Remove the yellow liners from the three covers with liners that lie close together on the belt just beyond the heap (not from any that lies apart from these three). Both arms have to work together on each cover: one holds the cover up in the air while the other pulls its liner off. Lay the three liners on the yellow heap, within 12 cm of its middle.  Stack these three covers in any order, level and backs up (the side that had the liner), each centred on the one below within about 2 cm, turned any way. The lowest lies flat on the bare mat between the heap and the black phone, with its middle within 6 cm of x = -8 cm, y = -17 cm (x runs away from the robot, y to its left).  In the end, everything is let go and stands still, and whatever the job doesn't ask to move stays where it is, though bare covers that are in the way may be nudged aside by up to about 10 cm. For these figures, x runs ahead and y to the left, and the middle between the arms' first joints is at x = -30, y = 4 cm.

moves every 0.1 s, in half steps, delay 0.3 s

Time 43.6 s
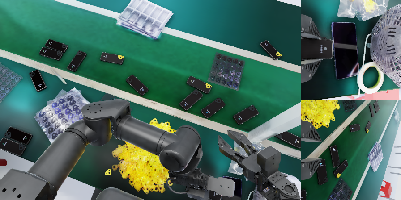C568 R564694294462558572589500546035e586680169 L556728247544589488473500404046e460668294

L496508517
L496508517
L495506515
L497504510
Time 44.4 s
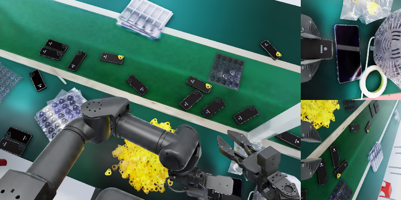C568 R564694294462558572589500546035e586680169 L556729249544589489474501403046e459666296

L498512501
L498524501
L497530499
L499528498
L499516498498502501519
L499506498498502501519
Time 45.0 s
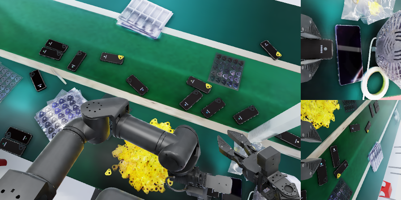C568 R564694294462558572589500546035e586680169 L556732249544589489474501403046e458667295

L498502501500500500516
L501500502502500499507
hold
hold
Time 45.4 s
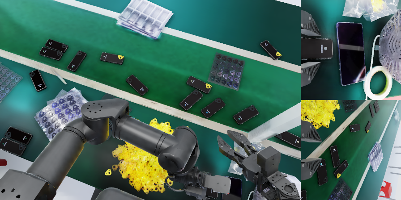C568 R564694294462558572589500546035e586680169 L556734249543589488474500404062e458668295

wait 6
R498502511497496497507 L498488501
R493506522493492494507 L496476501
R487512550489484487521 L491442505499498498500
R478520572482478481518 L483418513
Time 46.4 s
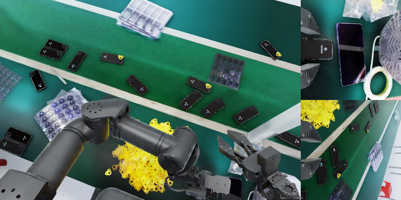C568 R564694294462559571588500547037e589678173 L555734249543589489473501404063e458667296

R475524599478470474520 L460424553503486484500
R469524618475464469512 L437442590505474473500
R474530631478464463507e516414703 L416468600502468471493e322526520
R474532642480462463500e486414702 L418472595503468469493
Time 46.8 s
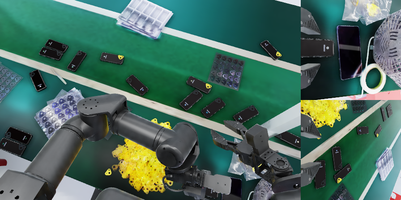C568 R559699307459571558580498560058e598671193 L551720253548587491477503403063e449665298

R482544646485476471500e458442674 L412478597503468469490
R491552642491492482500e439470638 L412478595503470469493
R492560622492506496500 L410478596503468469492
R495562613491514505500 L412480595503468469494e337480414
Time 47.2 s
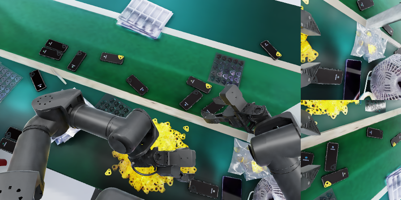C568 R556707332465585540566492575064e598660225 L535714276567574508503509400056e415668298

R493556596492514507500 L410484596501468470492e361468409
R494546581492514507500 L409488598501468470494
R497530555493510505500 L409490600502468471492
R498518535496506501500 L407494601503466473494
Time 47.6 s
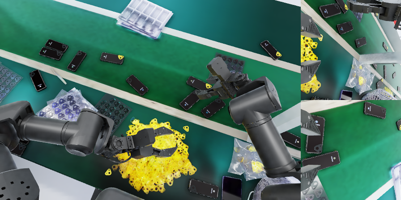C568 R555720355467586538571496571064e585658246 L517709297579555528528509404048e383663286

R498506518 L418494590502470478493
R495500504 L430500575501476480495
R498496501 L451500552501484487500
L467508532500490494500
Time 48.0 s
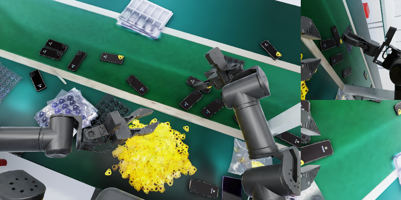C568 R555725363467587537574500567064e575656255 L501704318580537547550503413040e368655275

L485502516
L492504507
L496502501
L496502501
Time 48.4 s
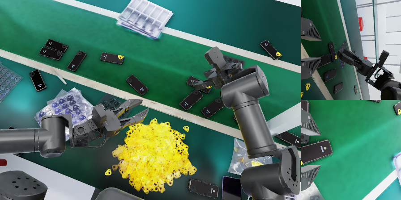C568 R554724364467587537574500567064e575656255 L494704325578530554557499418037e366652272

L496502501
hold
hold
hold
hold
